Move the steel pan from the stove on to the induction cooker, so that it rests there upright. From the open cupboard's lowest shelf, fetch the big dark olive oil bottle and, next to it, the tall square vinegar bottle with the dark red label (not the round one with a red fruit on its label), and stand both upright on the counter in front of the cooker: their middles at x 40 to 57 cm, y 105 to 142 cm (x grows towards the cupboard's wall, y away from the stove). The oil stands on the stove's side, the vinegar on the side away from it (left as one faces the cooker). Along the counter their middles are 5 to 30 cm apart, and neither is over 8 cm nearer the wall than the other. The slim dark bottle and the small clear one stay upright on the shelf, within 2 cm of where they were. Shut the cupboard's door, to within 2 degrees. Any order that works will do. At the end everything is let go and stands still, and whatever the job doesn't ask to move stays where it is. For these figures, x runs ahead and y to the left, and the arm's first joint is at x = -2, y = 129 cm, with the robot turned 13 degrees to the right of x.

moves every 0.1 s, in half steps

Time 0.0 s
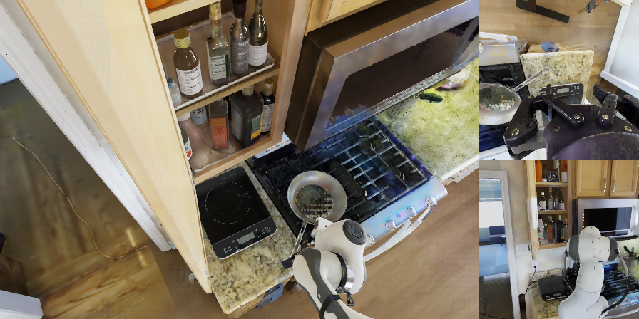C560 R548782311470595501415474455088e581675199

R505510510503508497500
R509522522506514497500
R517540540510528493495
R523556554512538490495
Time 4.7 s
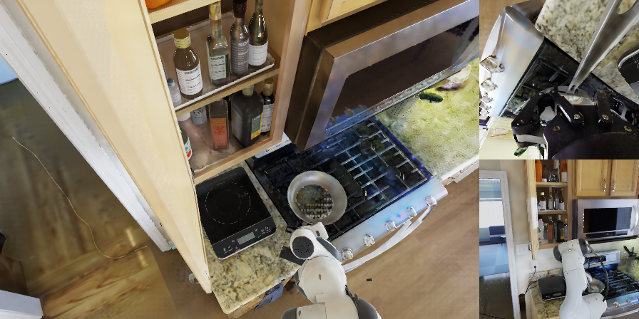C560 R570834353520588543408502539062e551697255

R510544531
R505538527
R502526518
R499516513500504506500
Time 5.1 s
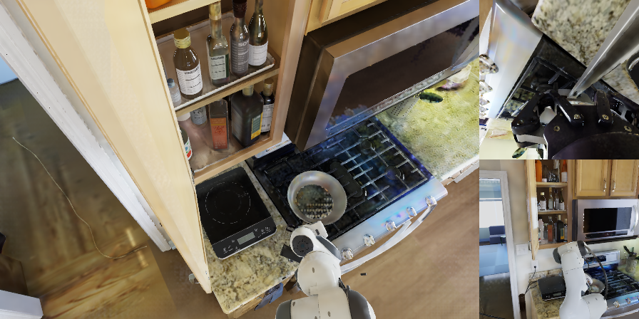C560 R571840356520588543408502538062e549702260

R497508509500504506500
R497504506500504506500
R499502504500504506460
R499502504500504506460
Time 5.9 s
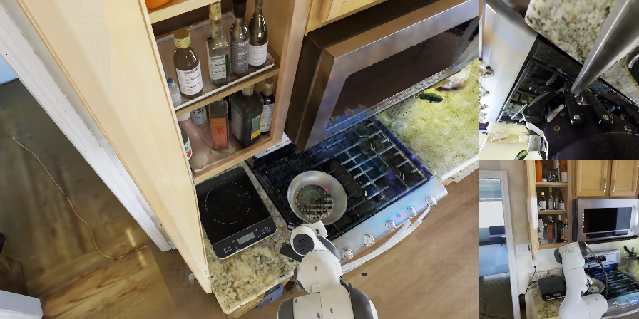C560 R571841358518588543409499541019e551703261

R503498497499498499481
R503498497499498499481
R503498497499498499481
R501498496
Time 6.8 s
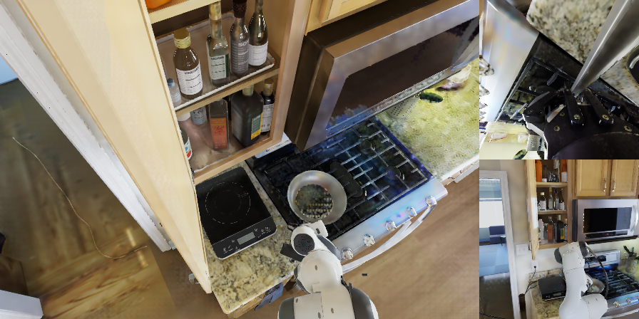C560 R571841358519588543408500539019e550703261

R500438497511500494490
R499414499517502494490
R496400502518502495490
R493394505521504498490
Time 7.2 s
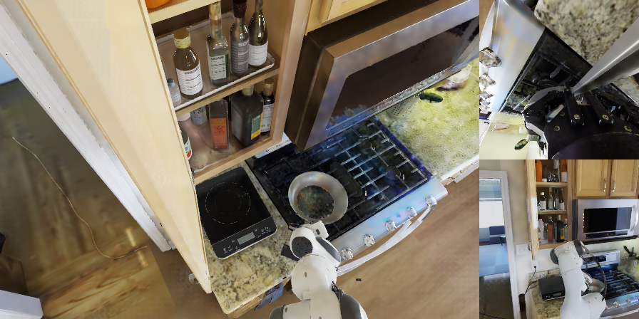C560 R572835356523586546408504538019e545701256

R492412503517504502490
R492428512514504505490
R492440517513504507490
R494446524513504507490
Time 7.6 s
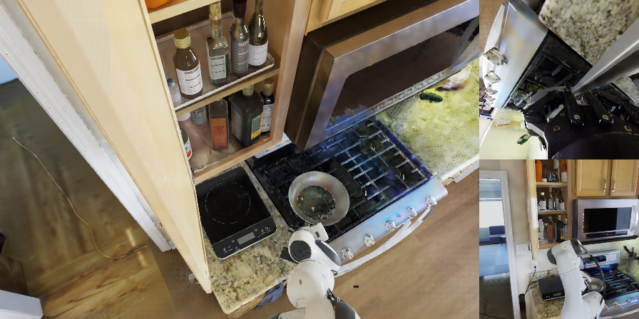C560 R572832354524585547408505538019e542699252

R497446527513504507490
R494446530513502507490
R492450526512502505490
R494464519509502505490
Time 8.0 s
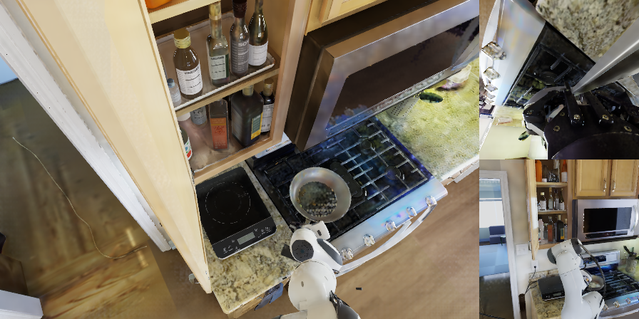C560 R572827356523583550408502539019e542698251

R493480510
R496498502
R499508499
R501510496
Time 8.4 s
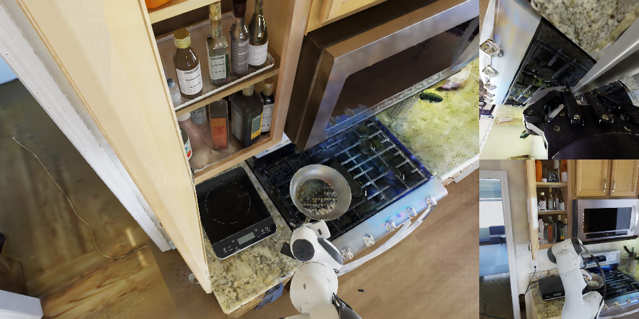C560 R571824358522582552408499540019e543696250

R501508499
R500506503
R500504506
R500504506
R500504506
R500504506
R500504506
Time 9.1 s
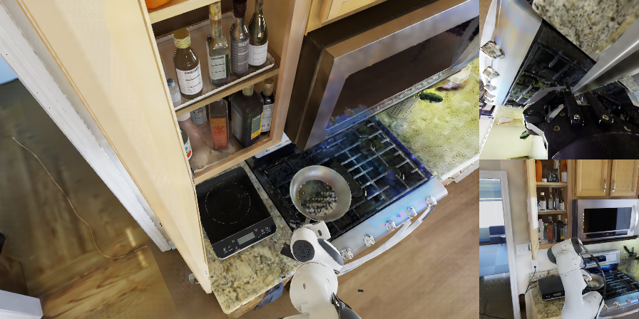C560 R571825357522583552408499540019e543696250

R500502506
R500500506
R500498506
R499498504
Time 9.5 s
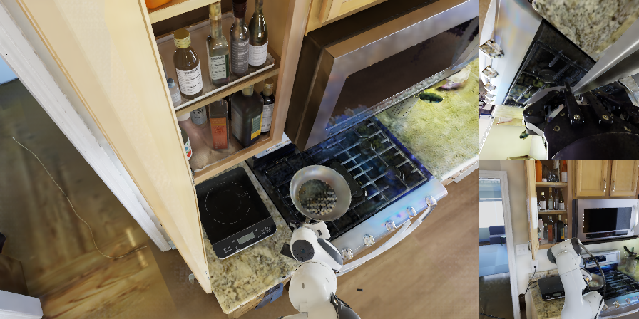C560 R571825357522583552408500540019e542697250

hold
hold
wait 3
R477494495499496499490
R452486493499492499490
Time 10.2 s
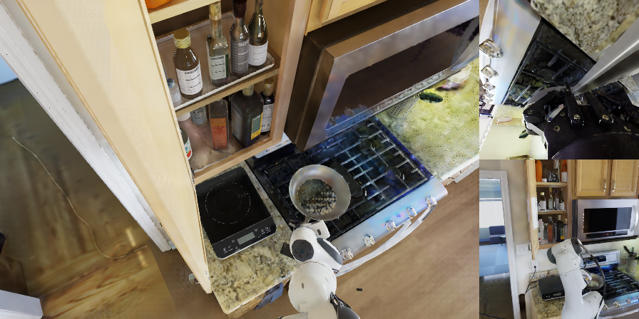C560 R570825358522582552408500539019e542697250

R423480492499488499490
R405472488499486499490
R396468486499484499490
R426470486499490499490
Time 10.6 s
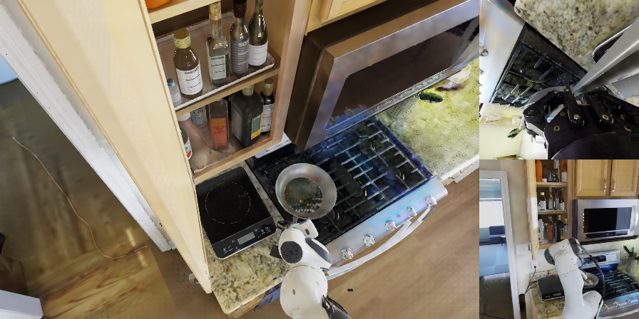C560 R556824357517582554405500531019e539696247

R431472483499492499490
R434476483499492499490
R424478482499490499490
R439480484499492499490
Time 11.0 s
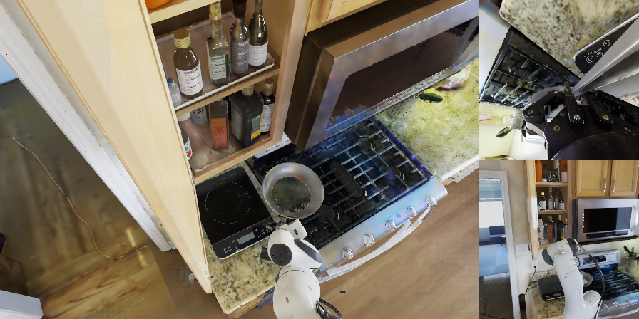C560 R545822356514582555403499525019e536695243

R431482483499492499490
R427486484499490499490
R417486483499490499490
R432488486497492497490
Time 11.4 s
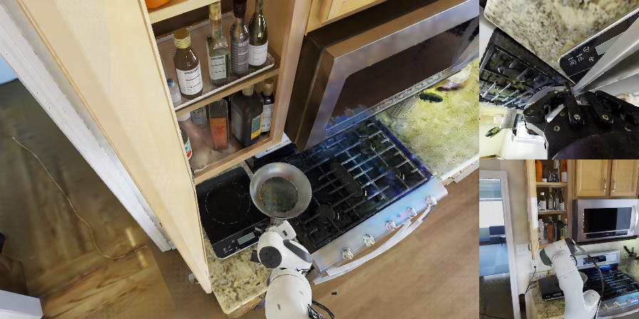C560 R533821355510582556402499520019e534696241

R427490484497490497490
R422490485497490497490
R414490483497488497490
R432490486497490497490
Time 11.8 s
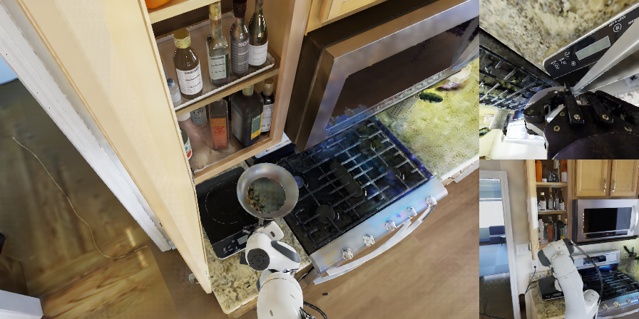C560 R521821354507582557401499514019e531696239

R427490487497488497490
R425492487497486497490
R417492486497486497490
R433492487498488496490
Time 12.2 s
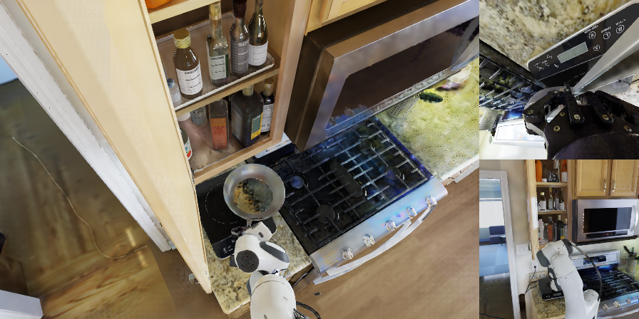C560 R511821353503582557400498509019e530696238

R429494489497486494490
R425496487497486494490
R418498489497484494490
R435498491497488494490
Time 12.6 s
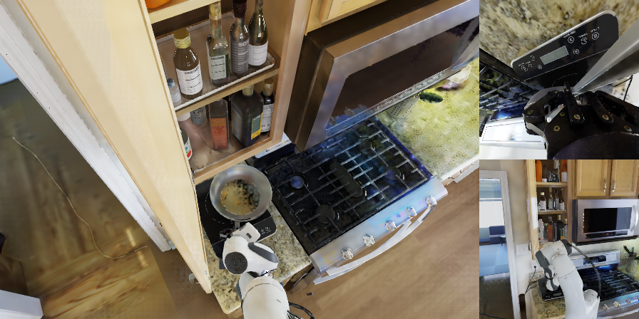C560 R497821350499583556400498502019e529697237

R445510495497488494490
R459522497495490493490
R466530498494492495490
R474530498494494495490
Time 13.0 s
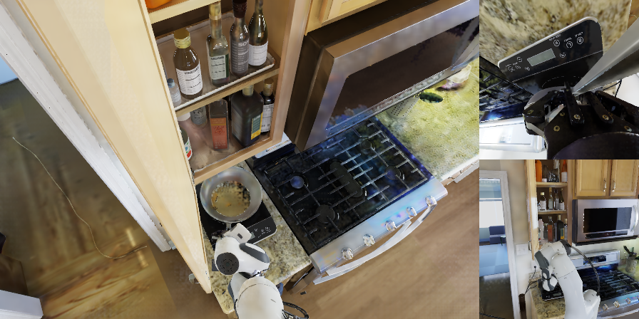C560 R490823349497583555400498498019e527698238

R486530501494496495490
R493528502497496494490
R499526501497496494490
R501526501497496494490
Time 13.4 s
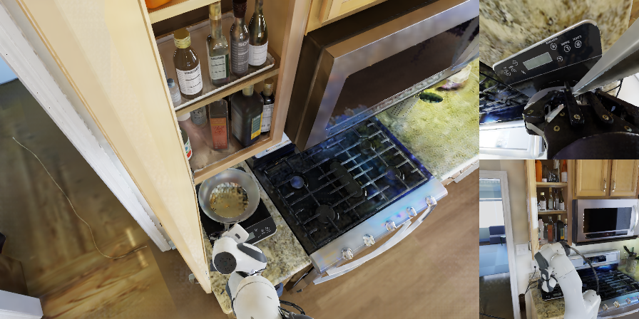C560 R489826350497584554400498497019e526700240

R500524500496496496490
R499522499
R499522499
R501524496
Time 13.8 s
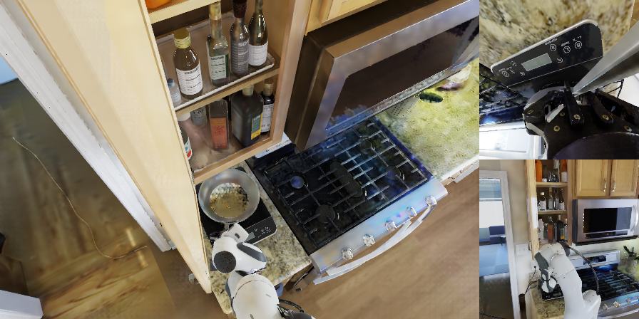C560 R488828350497584554400499497019e526701241

R503524494
R503524494
R503524494
R503524494
R503522494
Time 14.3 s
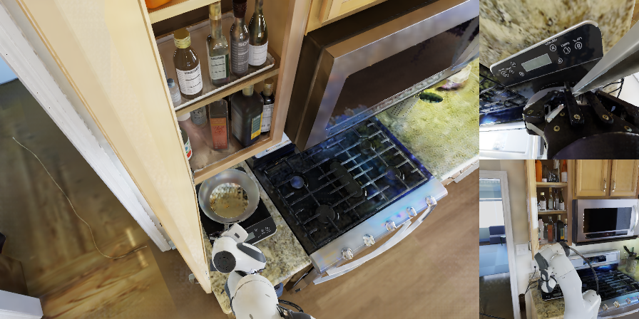C560 R488829350497585553400499496019e525702241

R504520496
R503514497
R504508498
R503502500
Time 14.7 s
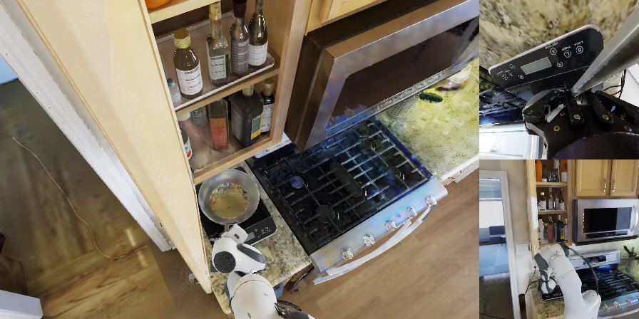C560 R488831350497585553400500495019e525703242

hold
hold
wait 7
R503500500500502500537
R503500500500502500537
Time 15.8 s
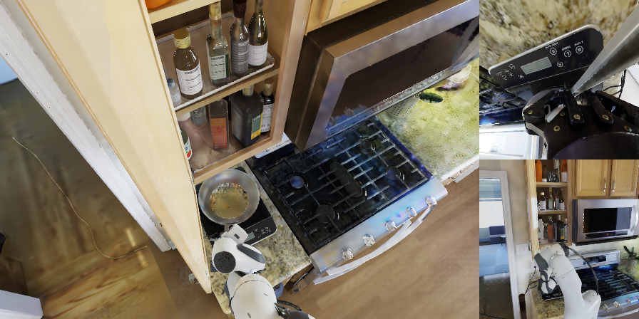C560 R488830350497585553400500495024e525703242

R503500500500502500537
R507506493499502499527
R508510486497502497517
R506510484497500497508
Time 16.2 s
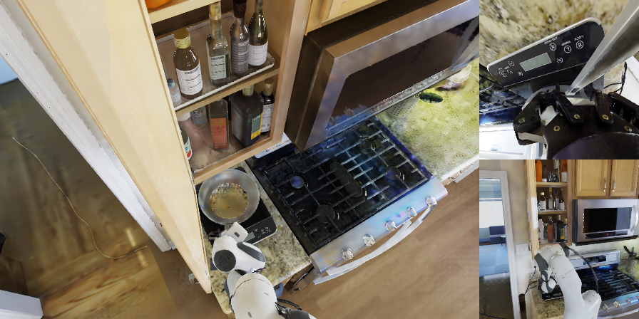C560 R488830351497584553400500495056e525703242

R505508486
R502504486
R501502487
R501500490
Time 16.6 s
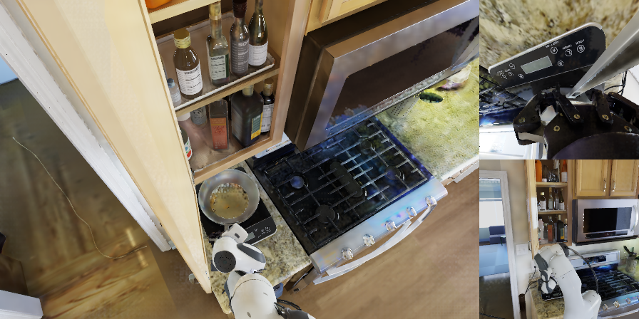C560 R488831350498585553400500495056e525703242

R501496493
R503496497
R503494500
R504472487
R503450473
R519412471501494501500
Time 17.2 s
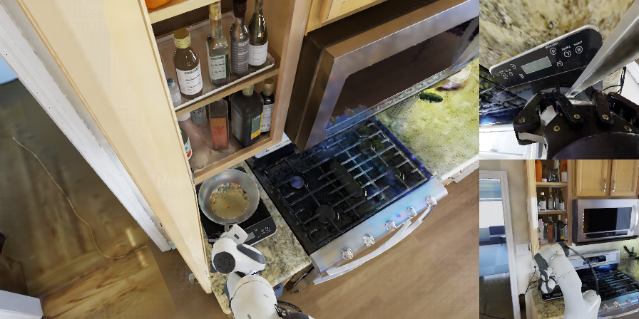C560 R488829349497585553400500495056e526701240

R531380472503484500500
R551362495504472501500
R566354517506464500500
R566350531507464501500
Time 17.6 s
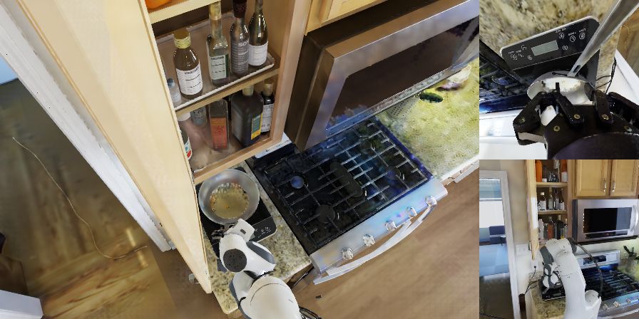C560 R493811350491583554401500484056e538691236

R557346536509466503500
R542344534511468502500
R529344530510472504500
R522348526510474504500
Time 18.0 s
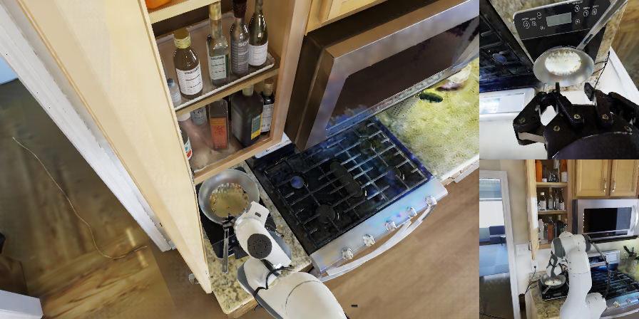C560 R499791357481580557404499471056e554683235

R521352528510476504500
R521354530510476501500
R521354536510478501500
R520352540511478502500
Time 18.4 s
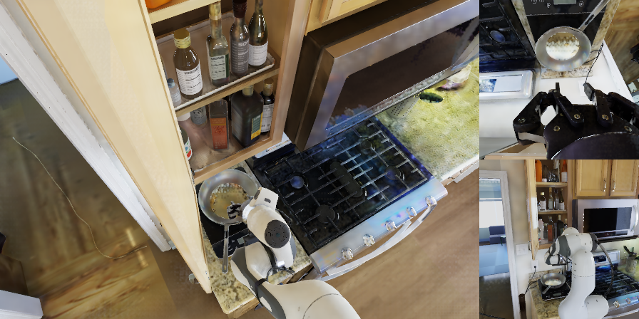C560 R502766361472576558409498458056e562679226

R519350545513480504500
R516350545514480505500
R516348545516482506500
R513348542517484511500
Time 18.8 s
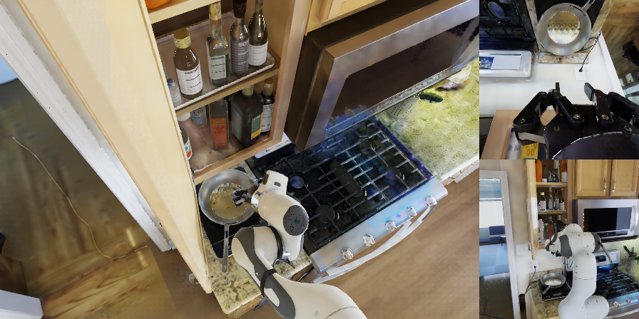C560 R504744365464571561414499449056e565677220

R510346539520486513500
R510346536522488515500
R510346534526488516500
R508344529528490517500
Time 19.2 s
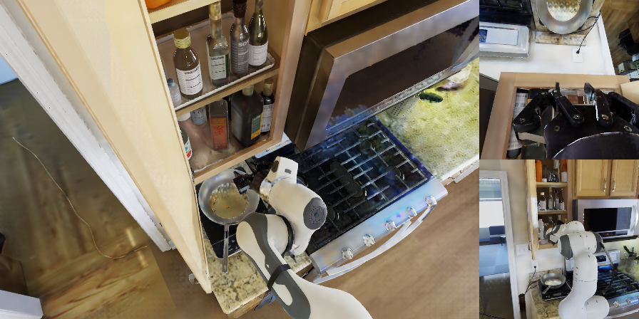C560 R504723368455562565417499444056e567676217

R508344527530492520500
R504344523531494523500
R499344518532496524500
R499344518535498524500
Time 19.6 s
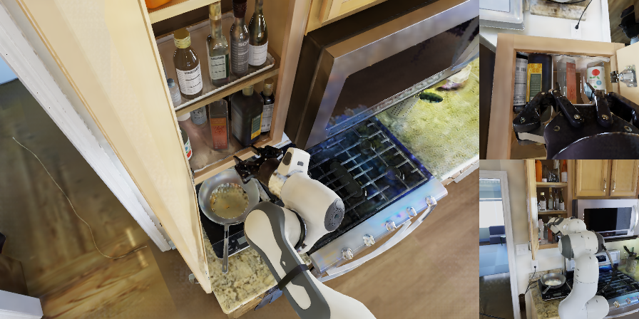C560 R503697369445544571421499439056e568675213

R501342520536500526500
R502346521536500526500
R502350524536502526500
R507376525530502520500
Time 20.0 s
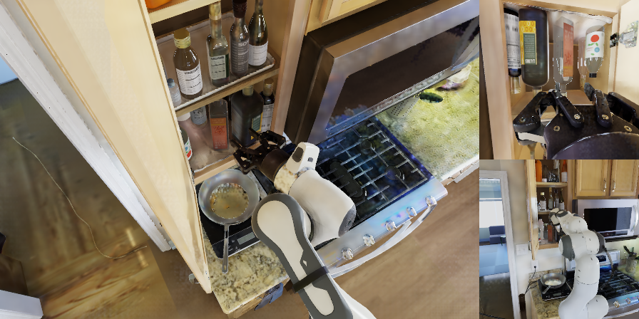C560 R501677368439525575422499437056e569675211

R508402527526504516500
R511442529516506509500
R512472531509506505500
R514492532503508503500
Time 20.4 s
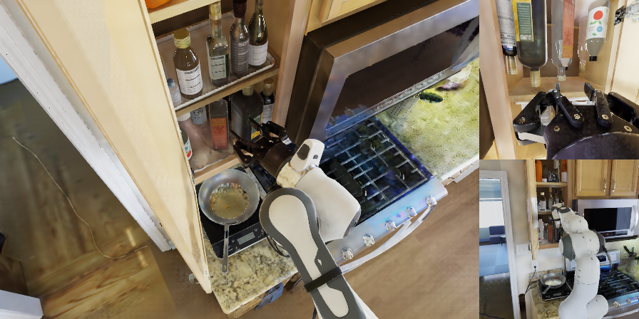C560 R501664367436513576423500436056e569675211

R513500533501508501500
R513502533501508501500
R513502533501508501500
R510502531501506501500
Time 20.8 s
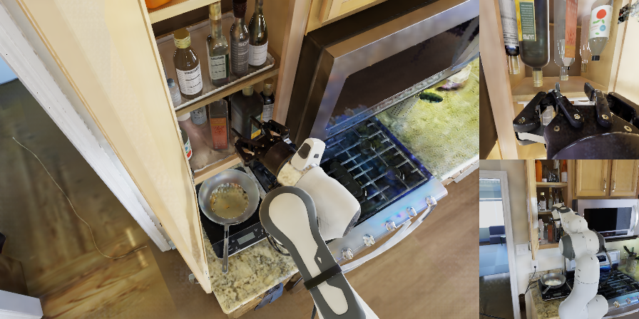C560 R502664369437513577422500437056e569675212

R505502521
R502500513
R500496503
R500496497
